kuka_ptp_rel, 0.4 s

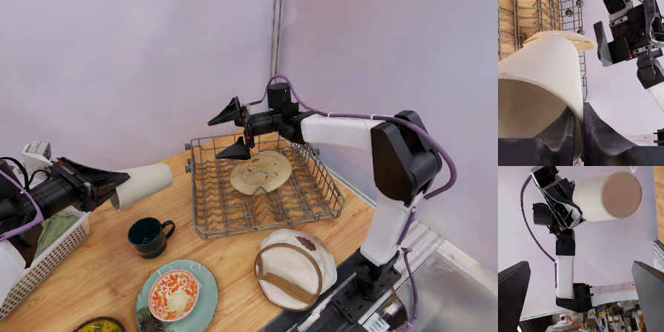R joints 1 97 73 10 -64 90, 413 -132 306, 41 90 -12, -24 -2 -97, 83. L joints -7 95 79 -2 52 -55, 413 99 306, 48 -86 -19, -22 -33 92, 5. Camera -47 89 684, 60 -41 -68, -57 -82 0

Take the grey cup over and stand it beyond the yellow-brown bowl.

R: PTP_REL {A1 -0.19, A2 0.01, A3 -0.26, A4 0.67, A5 -0.39, A6 0.54}
R: GRIP(83.9)
L: PTP_REL {A1 1.39, A2 2.20, A3 11.52, A4 -24.84, A5 -9.82, A6 17.24}
L: GRIP(0.0)
